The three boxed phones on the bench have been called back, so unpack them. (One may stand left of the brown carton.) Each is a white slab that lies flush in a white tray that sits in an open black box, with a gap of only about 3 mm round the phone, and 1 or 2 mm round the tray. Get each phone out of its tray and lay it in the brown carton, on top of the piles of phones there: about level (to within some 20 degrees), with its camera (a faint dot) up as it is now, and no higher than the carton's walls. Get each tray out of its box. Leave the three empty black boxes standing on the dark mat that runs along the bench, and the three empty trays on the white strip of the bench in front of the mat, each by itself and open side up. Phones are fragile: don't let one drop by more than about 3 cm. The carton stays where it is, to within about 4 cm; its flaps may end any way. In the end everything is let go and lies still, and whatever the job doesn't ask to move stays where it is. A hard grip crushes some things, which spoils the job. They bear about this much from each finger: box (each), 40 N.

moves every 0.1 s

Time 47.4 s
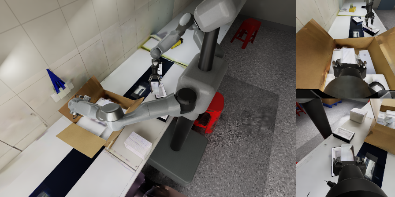C552 R512768489495583445400497505072e579639535 L409757428529579554588501453082e459662345

R415452488500528504490e489478492
R420448489500529502490e489476491
R433448489499527500490e490476490
R449453489499522499490e492478490
R465464491499516498490e493483492
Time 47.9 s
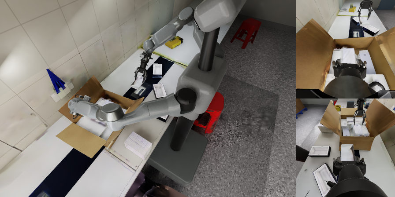C552 R478745485469583453414498552072e575628532 L409757428529579554588501453082e459662345

R481477492499509498490e495489494
R492491496e497495497
R498498499
hold
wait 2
L503497509e499498503
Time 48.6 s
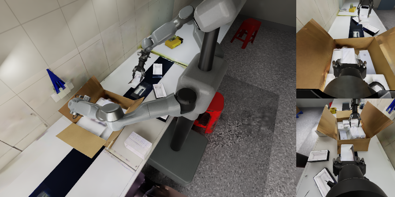C552 R475741483468583454417499556072e574626530 L409757428528579554588500453082e459661346

L512489531502501500500e498492508
L526477560505503500500e496485515
L544468581506506500500e495477521
L561465586505506500500e495471524
L574466579503506499500e497465525
